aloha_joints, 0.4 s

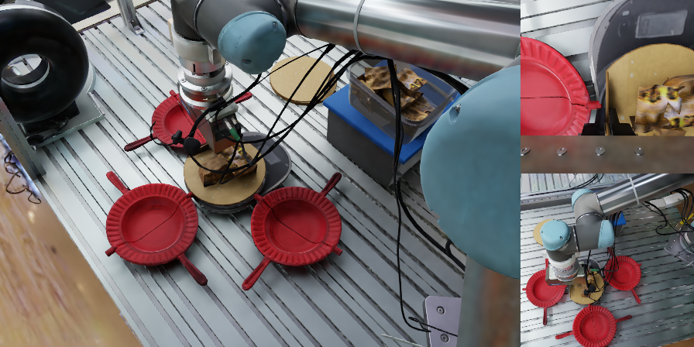R joints -1 -69 89 -110 -90 100, 620 99 56, 0 0 -100, -98 18 0, 3. Camera 141 399 729, 44 -39 -81, -65 -76 2
[-0.019, -1.204, 1.551, -1.912, -1.568, 1.738, 0.02]

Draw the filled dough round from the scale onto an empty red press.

[-0.023, -1.176, 1.501, -1.888, -1.568, 1.734, 0.00]
